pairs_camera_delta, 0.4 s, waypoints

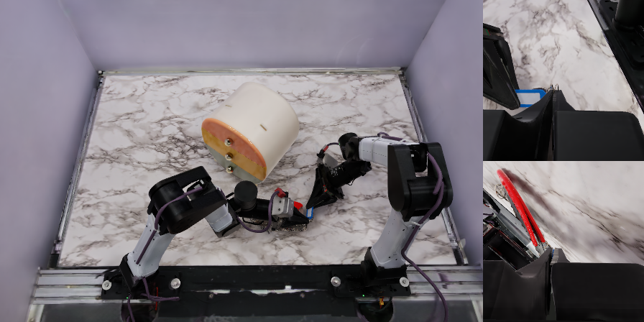R 201 125 997, -69 51 51, 72 45 53, 4. L 176 162 942, 99 14 -4, -14 90 -42, 4. Camera 965, 0 -49 -87

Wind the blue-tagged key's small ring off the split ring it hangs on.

R: position x=+0 y=-2 z=+1 rotation rx=+0.3 ry=-0.4 rz=-0.1 grip=-4 | L: position x=-3 y=+2 z=+5 rotation rx=-0.7 ry=-1.1 rz=+0.0 grip=-3
